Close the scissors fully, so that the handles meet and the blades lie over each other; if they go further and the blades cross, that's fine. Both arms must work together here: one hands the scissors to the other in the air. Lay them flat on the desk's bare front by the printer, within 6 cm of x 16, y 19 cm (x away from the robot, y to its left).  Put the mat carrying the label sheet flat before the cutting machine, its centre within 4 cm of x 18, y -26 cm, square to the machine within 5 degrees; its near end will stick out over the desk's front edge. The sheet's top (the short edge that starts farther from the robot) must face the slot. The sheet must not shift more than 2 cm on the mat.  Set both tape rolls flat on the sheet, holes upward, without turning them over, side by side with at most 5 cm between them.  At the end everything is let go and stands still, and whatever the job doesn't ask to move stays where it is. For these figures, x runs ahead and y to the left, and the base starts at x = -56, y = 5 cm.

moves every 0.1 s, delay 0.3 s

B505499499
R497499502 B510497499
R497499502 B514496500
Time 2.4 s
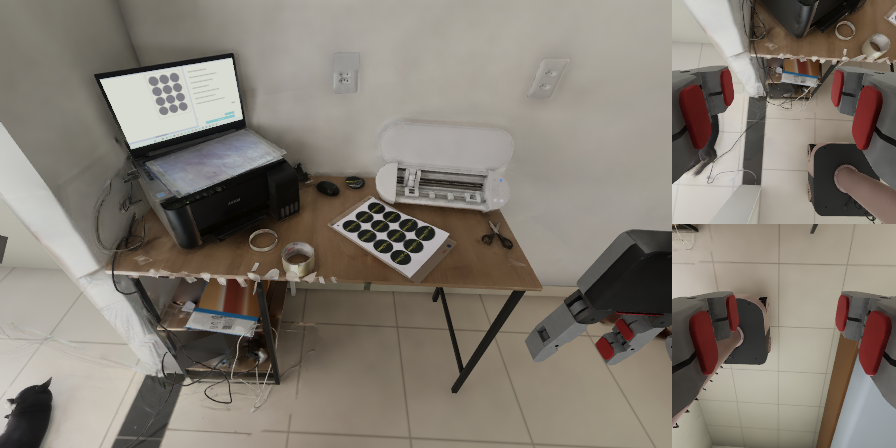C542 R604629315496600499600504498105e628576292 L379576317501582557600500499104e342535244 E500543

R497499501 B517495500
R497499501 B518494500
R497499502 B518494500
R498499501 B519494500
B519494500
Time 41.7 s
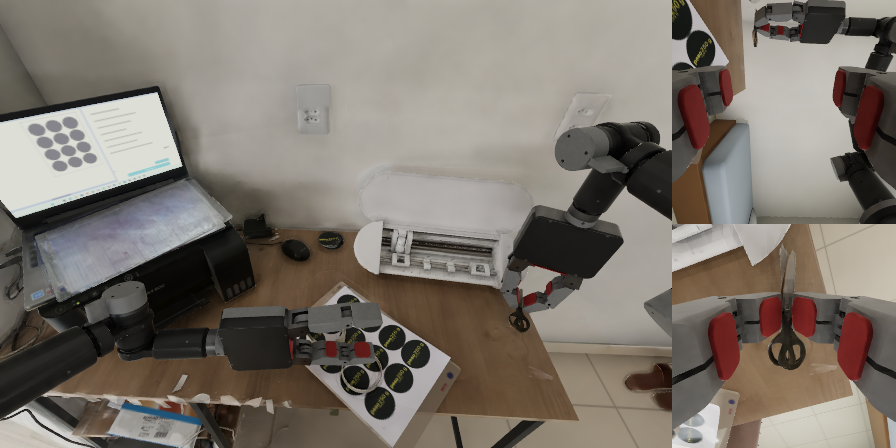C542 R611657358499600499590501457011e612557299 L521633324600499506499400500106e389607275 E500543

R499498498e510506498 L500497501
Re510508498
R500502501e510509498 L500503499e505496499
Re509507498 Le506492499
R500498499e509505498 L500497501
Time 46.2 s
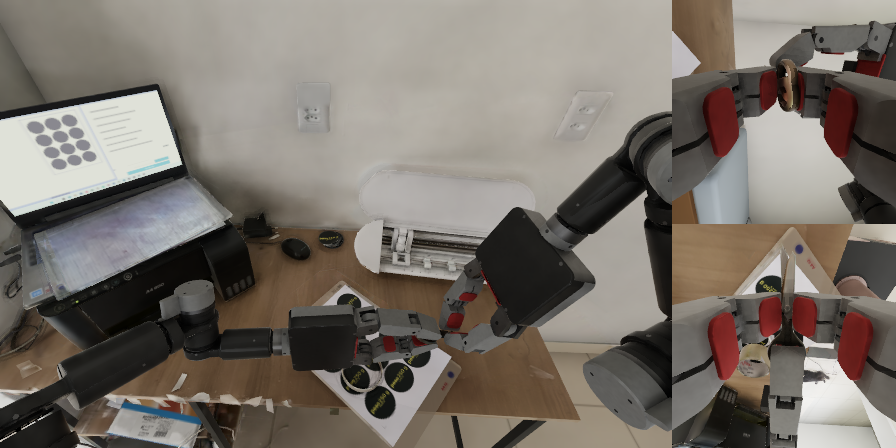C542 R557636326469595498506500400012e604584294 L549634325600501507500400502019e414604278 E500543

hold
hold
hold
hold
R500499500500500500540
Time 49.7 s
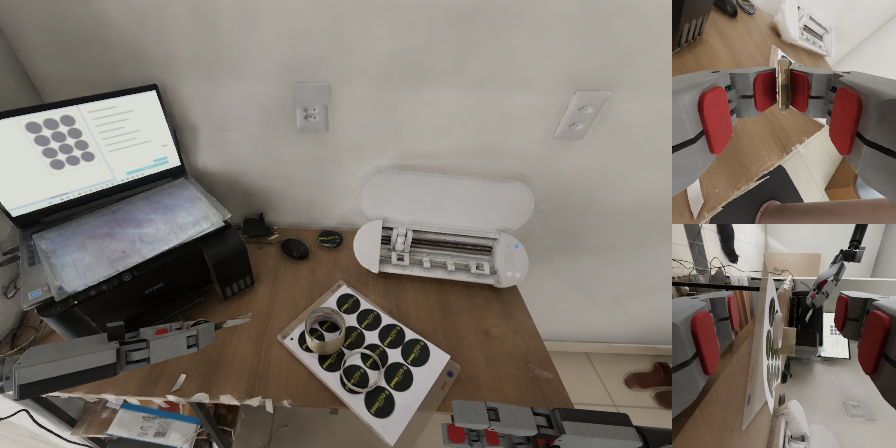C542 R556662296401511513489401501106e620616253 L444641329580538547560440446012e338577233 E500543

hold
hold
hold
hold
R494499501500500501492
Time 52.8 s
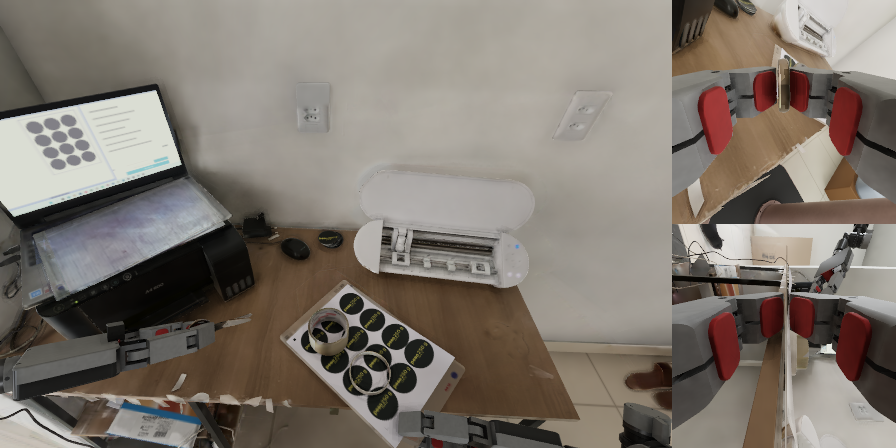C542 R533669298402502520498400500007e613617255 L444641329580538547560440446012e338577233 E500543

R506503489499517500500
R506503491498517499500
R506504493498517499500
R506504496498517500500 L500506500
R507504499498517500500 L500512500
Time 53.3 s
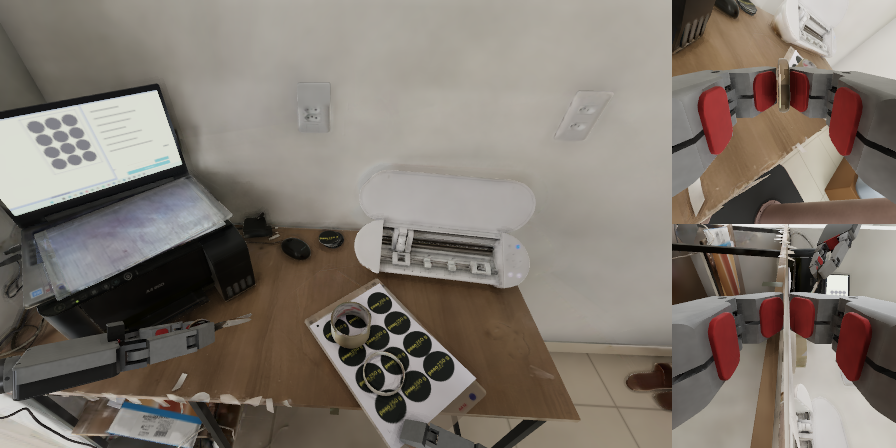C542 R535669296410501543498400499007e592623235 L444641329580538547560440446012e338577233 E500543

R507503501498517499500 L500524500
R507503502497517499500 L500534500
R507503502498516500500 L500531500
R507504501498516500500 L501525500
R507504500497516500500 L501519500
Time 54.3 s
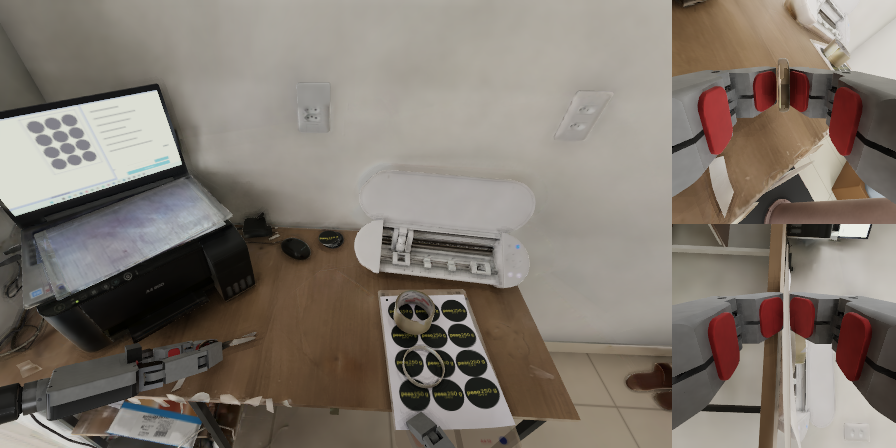C542 R541668301452500588498400499007e567614220 L444660329580538547560441446012e343590234 E500543

R501503494e497499504
R502503495
R501503494
R501502496
R501501498
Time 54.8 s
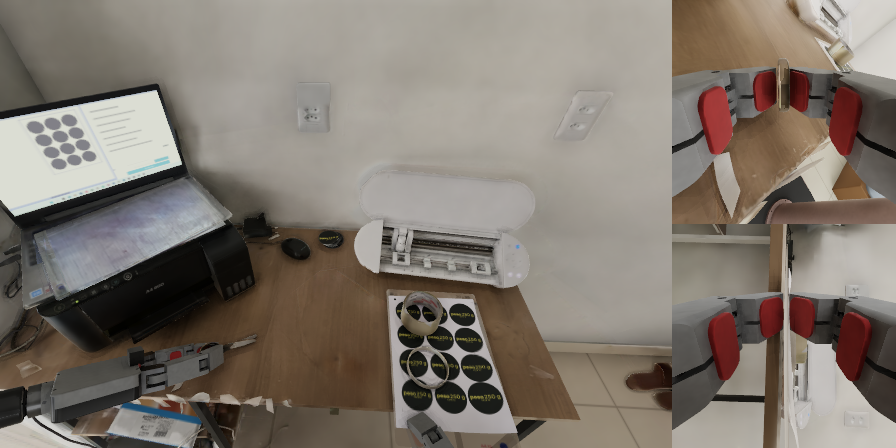C542 R541669301459501591499400501007e565613220 L443663329580538547560440447012e344592234 E500543

hold
hold
hold
hold
hold
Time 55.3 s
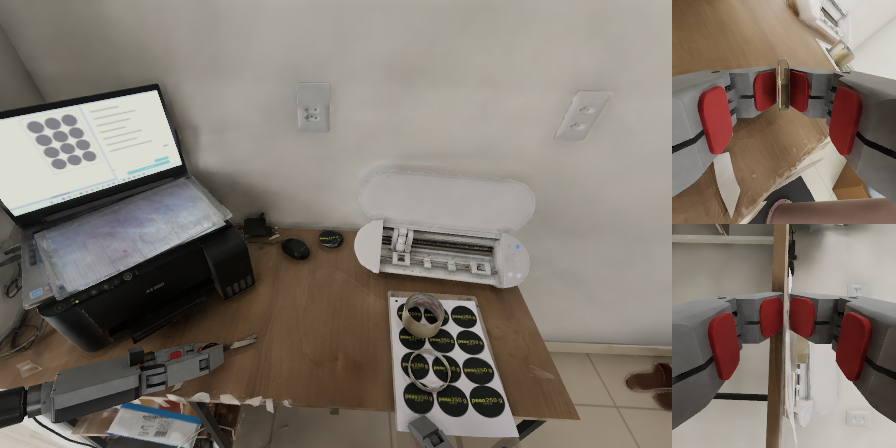C542 R542669300459502591499400502007e565613220 L444663329580538547560440447012e344592234 E500543

R500500500500502500500
hold
R500500499500502500500
R500499499500503500500
hold
Re500500505
Re500501505
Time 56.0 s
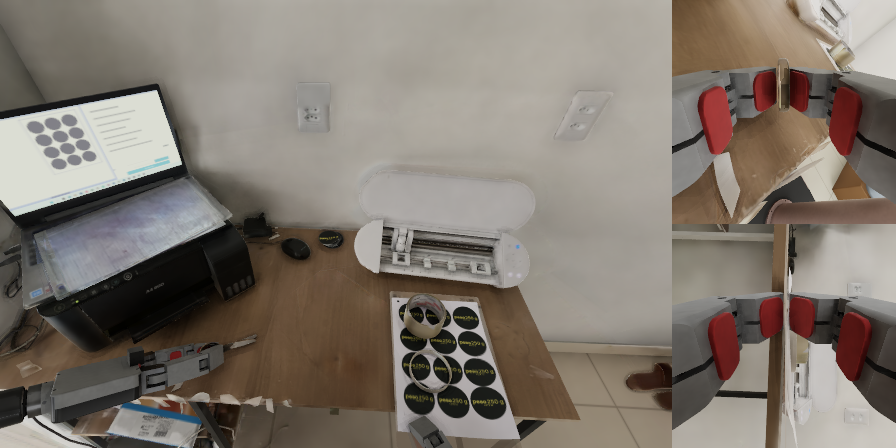C542 R542669300461502592499400502007e565613220 L444663329580538547560440447012e344592234 E500543

hold
hold
hold
hold
hold
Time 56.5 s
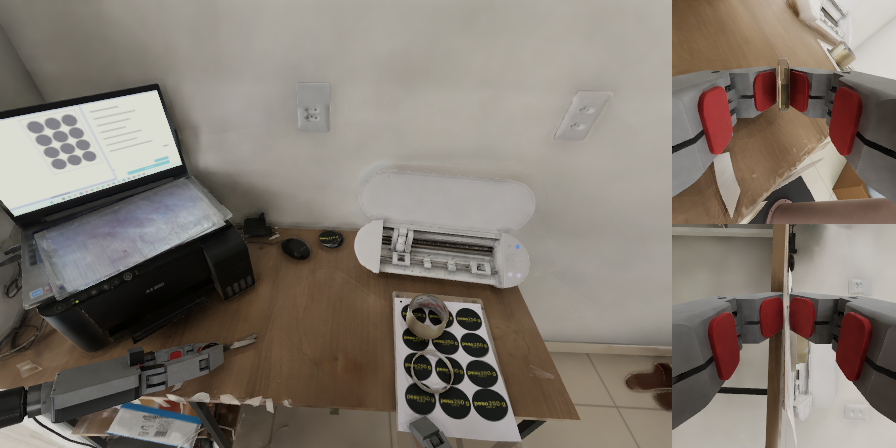C542 R542669300463502593499400502007e564613220 L444663329580538547560440447012e344592234 E500543

hold
hold
R500500499500500500518 L498498504500500500518
R501500497500500500518 L496497508500500500518
R501500497500500500521 L490496513500500500524
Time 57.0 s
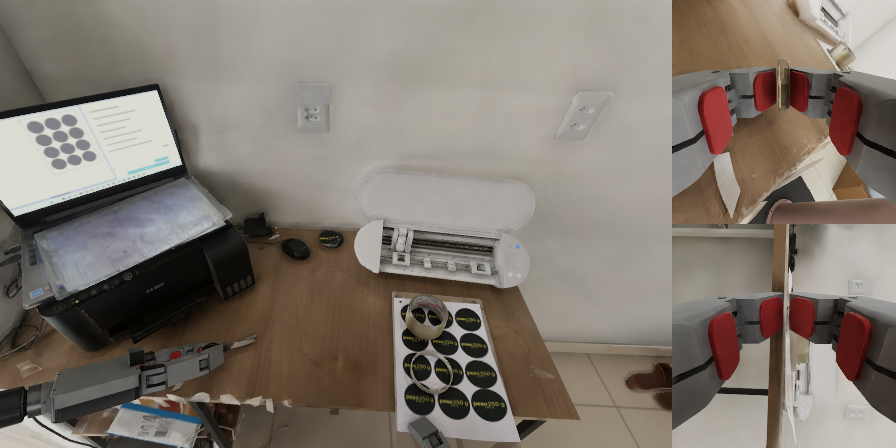C542 R542669300463502593499400502007e564613221 L444663329580538547560440447012e344592234 E500543

R501500497500500500516 L485495517500500500518
R503500495500500500540 L486489512500500500524
R504500492500500500540e504503504 L489483504500500500518
R509500483500500500533e509505500 L491472493500500501535
R515500477500500500518 L492463486500500501529
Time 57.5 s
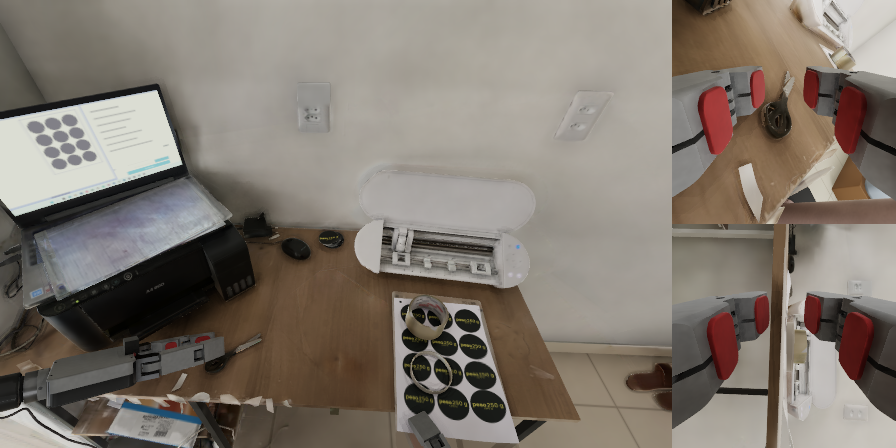C542 R542669298463502593499400502052e565613220 L439661334580538546559440447052e344591236 E500543

R517501472499500500512 L495470487500500500522
R517501470499500500507 L495482492500500500512
R513500479500500500505 L498491496
R508500487 L499498499
R504500494
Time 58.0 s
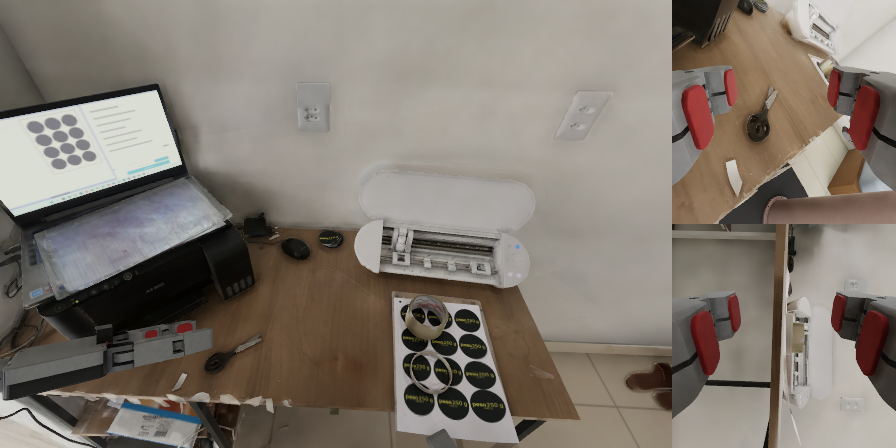C542 R548669287462502593499400502102e570615216 L435646331580538547560440446103e339581232 E500543

R501500498
hold
hold
hold
hold
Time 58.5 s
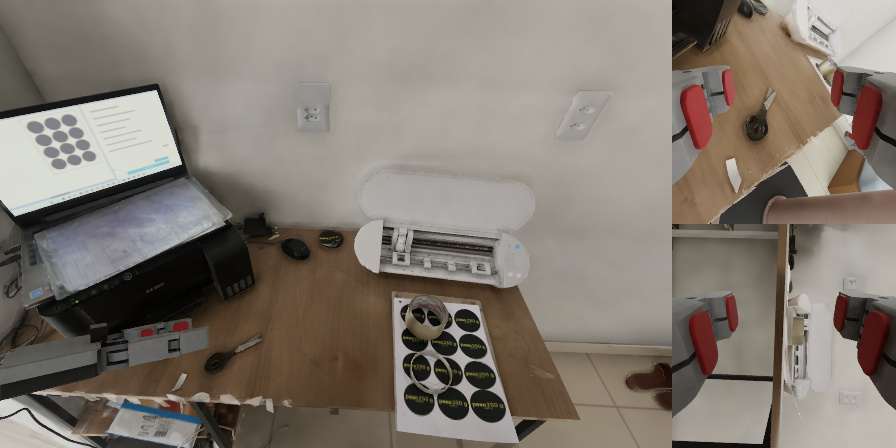C542 R552669282463502593499400502105e574616213 L435645330580538547560440446105e338579231 E500543

hold
hold
hold
hold
hold
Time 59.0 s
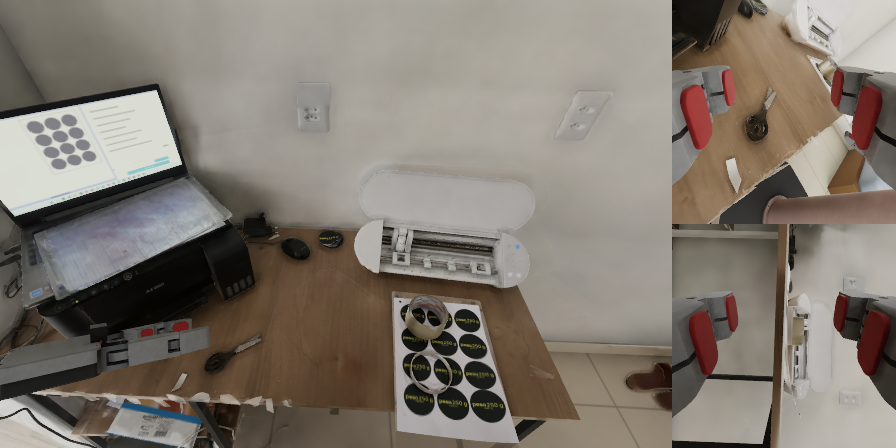C542 R552669282463502593499400502105e574616213 L435645330580538547560440446105e338579231 E500543

hold
hold
hold
hold
hold
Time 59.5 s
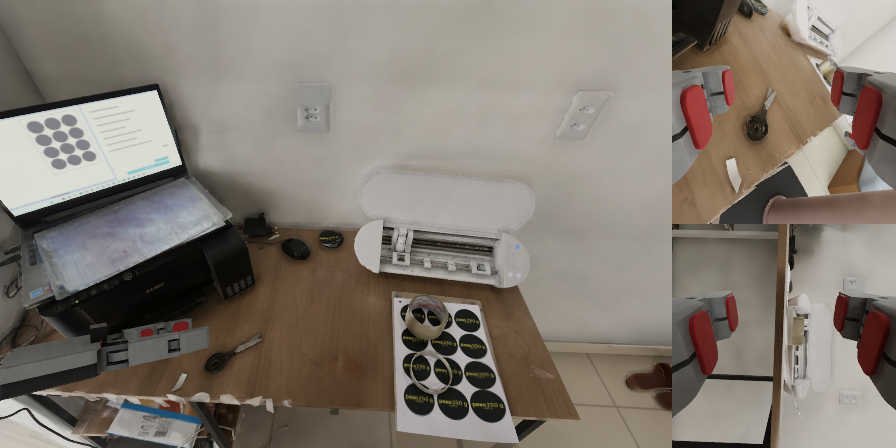C542 R552669282463502593499400502105e574616213 L435645330580538547560440446105e338579231 E500543

done
